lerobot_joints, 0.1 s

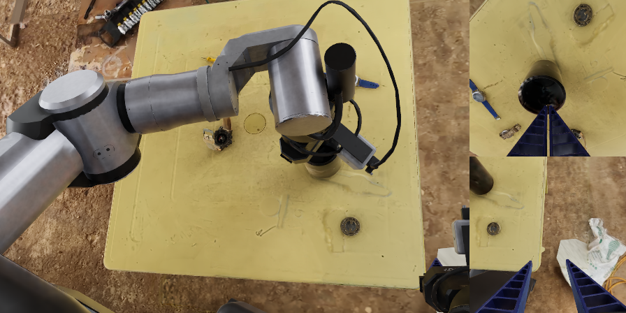R joints 13 -30 -4 -132 -38 80 -102, 288 -269 130, 45 22 -87, 42 -91 -1, 49. L joints -71 16 -60 -65 58 87 135, 398 3 126, 0 0 -100, -96 27 0, 5. Camera 192 -155 858, 17 36 -92, 39 -88 -28
{"right_j1.pos": 12.6, "right_j2.pos": -29.8, "right_j3.pos": -4.4, "right_j4.pos": -131.7, "right_j5.pos": -37.6, "right_j6.pos": 79.5, "right_j7.pos": -101.8, "right_grip.pos": 48, "left_j1.pos": -71.3, "left_j2.pos": 16.2, "left_j3.pos": -59.9, "left_j4.pos": -65.0, "left_j5.pos": 58.1, "left_j6.pos": 86.8, "left_j7.pos": 134.6, "left_grip.pos": 5}

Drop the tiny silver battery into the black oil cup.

{"right_j1.pos": 12.6, "right_j2.pos": -29.8, "right_j3.pos": -4.4, "right_j4.pos": -131.7, "right_j5.pos": -37.6, "right_j6.pos": 79.5, "right_j7.pos": -101.8, "right_grip.pos": 48, "left_j1.pos": -73.6, "left_j2.pos": 14.2, "left_j3.pos": -61.4, "left_j4.pos": -58.8, "left_j5.pos": 60.2, "left_j6.pos": 84.4, "left_j7.pos": 136.5, "left_grip.pos": 0}
